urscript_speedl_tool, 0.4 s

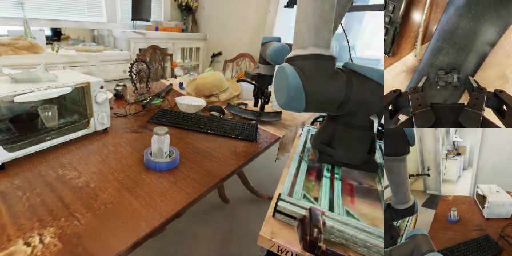R 328 326 978, 0 100 0, -13 0 99, 58. Camera 388, 2 42 91, 100 -6 0

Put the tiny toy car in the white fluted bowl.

speedl(in_tool([0.000, -0.001, 0.011, -0.01, 0.00, -0.02]), a=5)
rq_move(200)
